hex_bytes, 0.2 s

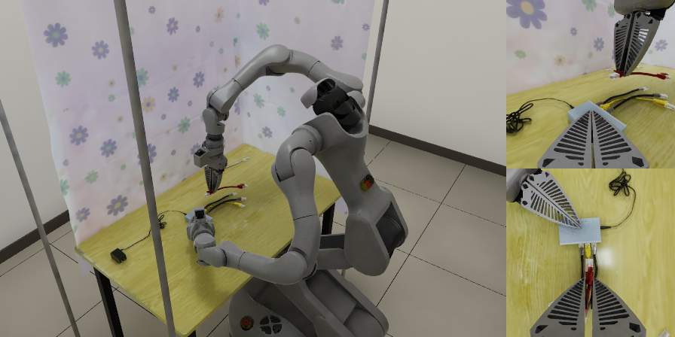R -166 1149 1528, -7 100 -6, -76 -2 65, 9. L -221 1203 1416, -20 35 91, 98 0 21, 0. Camera 1241, 0 56 83, 100 0 0

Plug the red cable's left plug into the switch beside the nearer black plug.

82670678A8127C680BFFF8058057F8800800800FFF
